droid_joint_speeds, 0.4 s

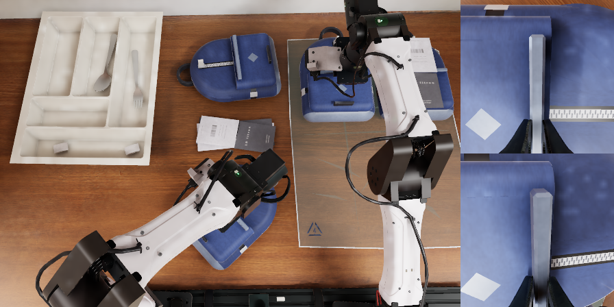R joints 9 149 148 -74 3 -86, 552 -174 95, 25 -1 -97, 97 6 25, 10. L joints -45 91 61 -60 -10 -91, 214 84 92, 11 12 -99, 72 -69 -1, 9. Camera 59 55 896, 32 3 -95, 5 -100 -2

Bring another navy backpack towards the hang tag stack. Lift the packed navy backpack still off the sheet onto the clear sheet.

[0.00, -0.01, -0.03, 0.01, 0.01, -0.01, 0.90, 0.00, 0.00, 0.00, 0.00, -0.01, 0.00, 1.00]
